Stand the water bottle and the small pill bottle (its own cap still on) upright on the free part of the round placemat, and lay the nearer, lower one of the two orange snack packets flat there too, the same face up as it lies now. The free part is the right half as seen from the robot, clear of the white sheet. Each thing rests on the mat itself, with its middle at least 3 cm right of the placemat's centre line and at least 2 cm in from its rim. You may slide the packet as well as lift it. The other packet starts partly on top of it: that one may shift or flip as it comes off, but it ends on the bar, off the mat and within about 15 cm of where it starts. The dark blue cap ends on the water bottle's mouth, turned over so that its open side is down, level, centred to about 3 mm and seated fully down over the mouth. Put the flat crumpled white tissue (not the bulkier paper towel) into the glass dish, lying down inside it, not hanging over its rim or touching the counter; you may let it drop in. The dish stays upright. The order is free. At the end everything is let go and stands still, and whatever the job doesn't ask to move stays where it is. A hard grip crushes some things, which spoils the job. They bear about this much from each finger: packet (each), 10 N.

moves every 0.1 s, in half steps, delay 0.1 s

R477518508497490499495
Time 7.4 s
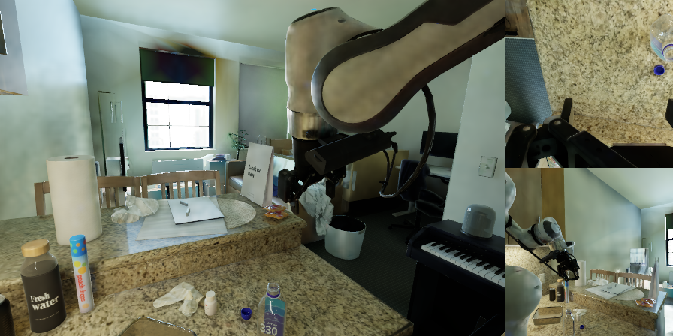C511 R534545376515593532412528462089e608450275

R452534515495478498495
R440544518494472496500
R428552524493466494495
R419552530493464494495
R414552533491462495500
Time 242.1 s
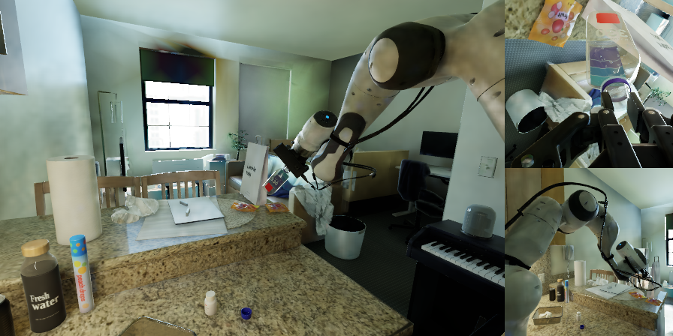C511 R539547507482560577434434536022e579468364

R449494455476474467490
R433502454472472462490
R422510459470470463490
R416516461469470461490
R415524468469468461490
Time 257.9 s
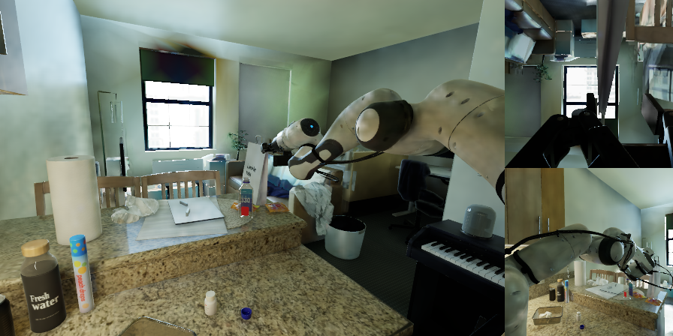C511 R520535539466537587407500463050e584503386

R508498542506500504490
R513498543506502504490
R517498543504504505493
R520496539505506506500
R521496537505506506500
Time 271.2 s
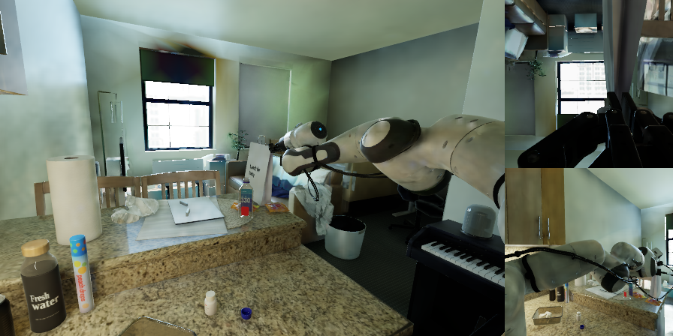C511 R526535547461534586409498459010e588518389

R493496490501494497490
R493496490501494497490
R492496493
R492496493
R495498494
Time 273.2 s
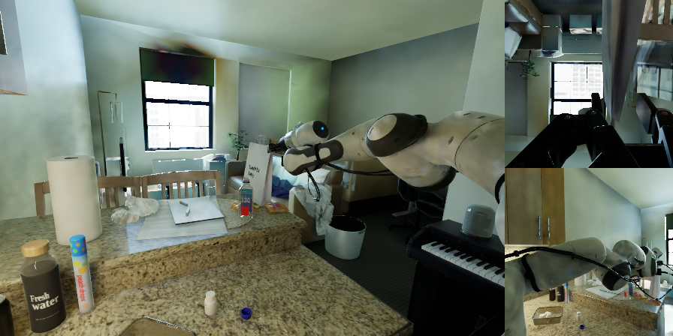C511 R525535546459535584410501456041e590515389

hold
hold
hold
hold
R509494485501500502505
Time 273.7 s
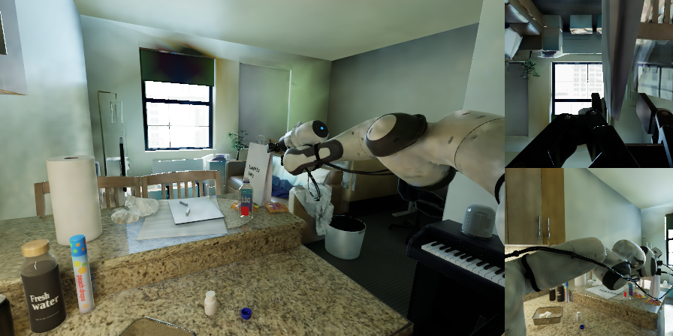C511 R525535546459535584410500457041e591514389

R516486467501500502505
R516496438499494498509
R513508413495488494505
R512518415492488493500
R503536406489484490500
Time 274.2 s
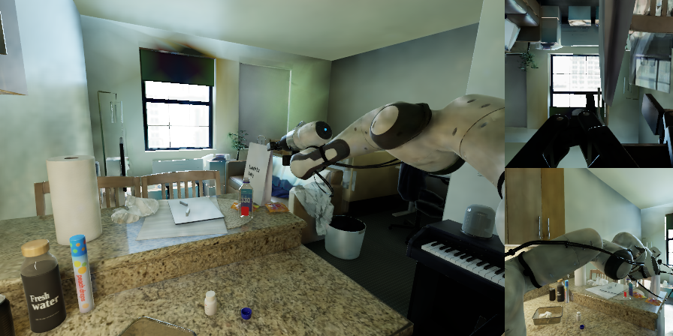C511 R526532541458531585411501455051e594506388

R492548400487480491500
R479558391486476489500
R480548408490480492500
R473544407492478493500
R467542403492476493500
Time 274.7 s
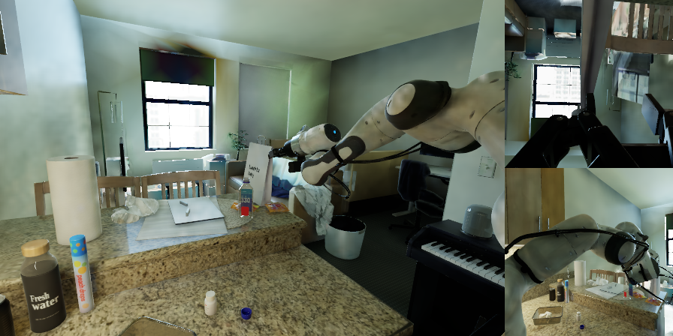C511 R526540528452537579415503447051e600495385

R463544394493474490500
R471532412494478492500
R470530410496478491500
R469530407496476491500
R464536398497472488500
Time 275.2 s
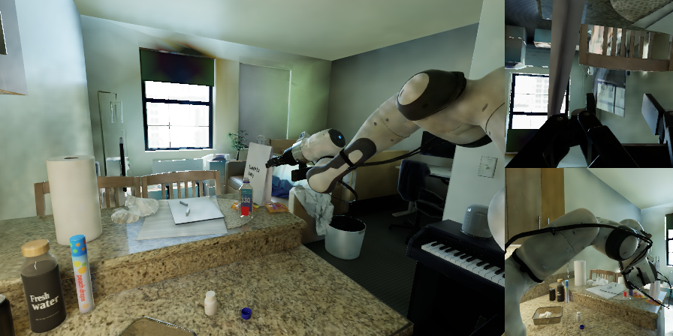C511 R522548516445543572422504438051e605491383

R469526413498476490500
R472526414498476490500
R468528411499476489500
R463534405499474487500
R466526421499478489500e540496491
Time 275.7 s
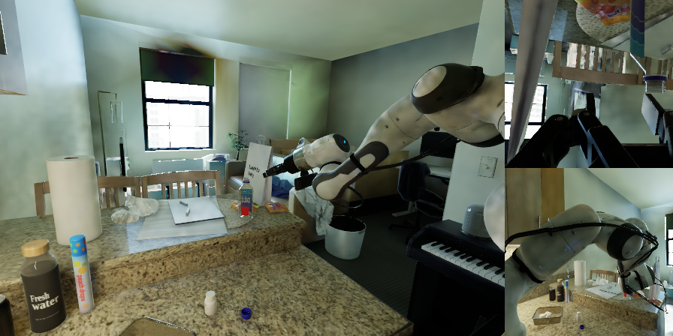C511 R518556502439547563430505429051e611489382

R465524419500476491500e549502493
R466526416499474489500
R463532409498472490500
R469522426499476494500
R466520425502476495504
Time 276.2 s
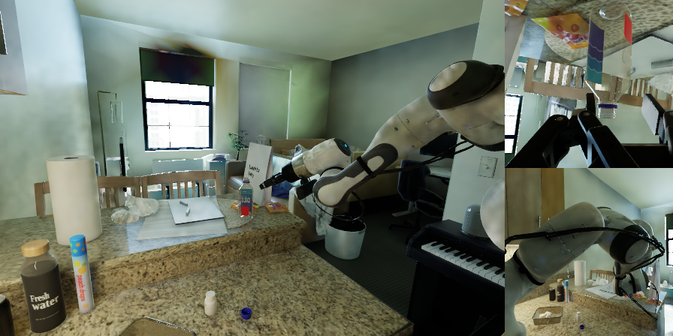C511 R514564488435554554440506421051e618490381

R464522422504474494500
R458526413503472492500e552536498
R463514429502476495500e548534498
R466510430503476497500
R468512429503474497500
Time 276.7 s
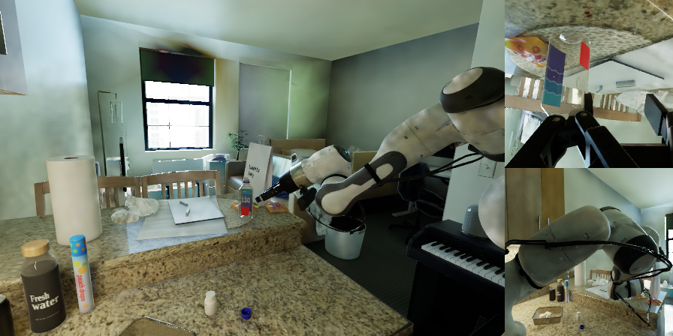C511 R510573475432558544450507414055e624494381

R463518418502472495500
R467506432503476497500
R466504430504474498500
R465506428505474496500
R461510419505472496500e527526497
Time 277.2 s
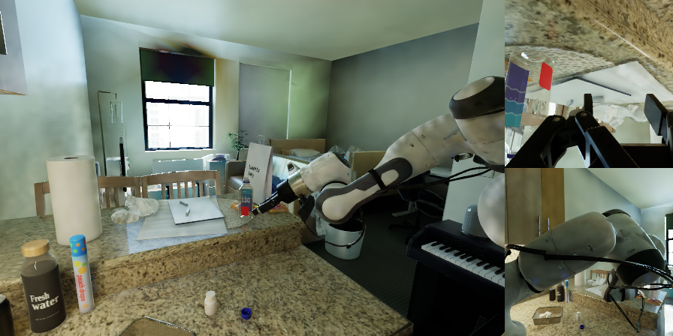C511 R506581463430563534460506408055e630500381

R466502434504476498500
R467502432504474498500
R466504430505472496500e521520497
R464508422503470497500e517520499
R469498437504476498500
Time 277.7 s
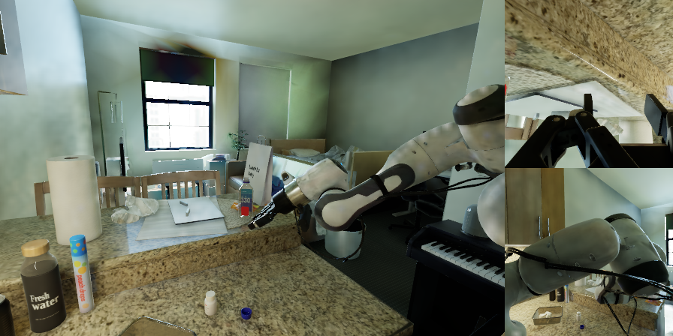C511 R502589450430567524472505404055e632504382

R466498434504476498500
R466502430504474498500
R462510421503472497500
R465502437502476499500
R462504436502474499500
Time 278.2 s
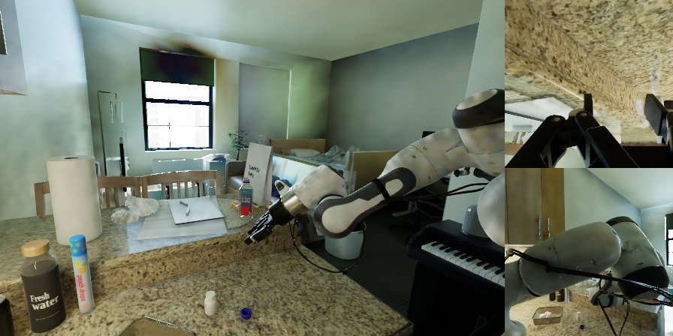C511 R498596437430570514484504401055e632506382

R460508432503474497500
R456512423503470497500
R460500441504476498500
R459502439502476499505
R462508436502474499505
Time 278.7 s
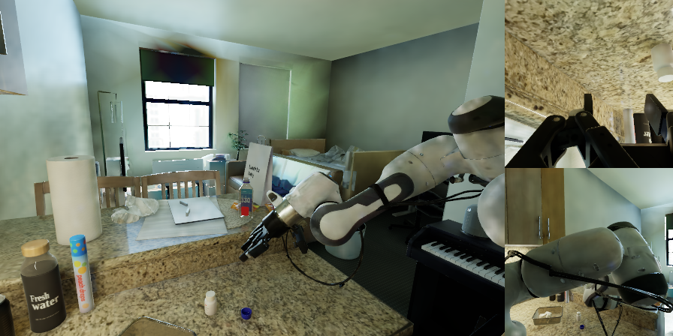C511 R494603425433574504496501400055e631509383

R463508438502474499500
R463508438503474501500
R464504446503476501500
R468500453503478501500
R469494461503482503500
